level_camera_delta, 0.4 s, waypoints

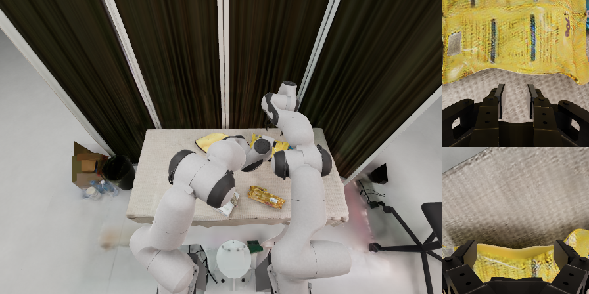R 302 1085 851, -10 98 -19, 90 0 -44, 80. L 215 1084 660, 18 91 37, 91 -1 -42, 24. Camera 1169, -2 82 56, 100 2 0

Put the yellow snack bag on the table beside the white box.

R500500500500500500499 L495498498499500501501
